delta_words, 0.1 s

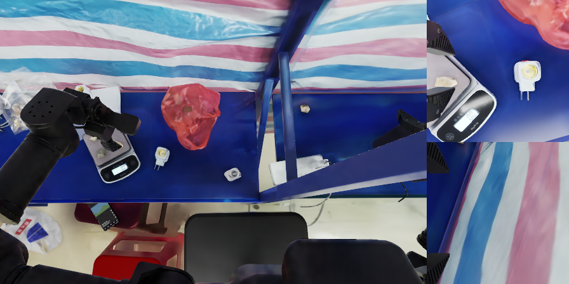R 596 793 311, -32 58 75, 92 2 38, 108. L -298 859 220, 1 100 0, -31 0 -95, 47. Camera 951, 0 97 23, 100 0 0

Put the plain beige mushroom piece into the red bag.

L left 22 down 11 near 14 tipaway 1 cw 2 tipleft 1 open 1
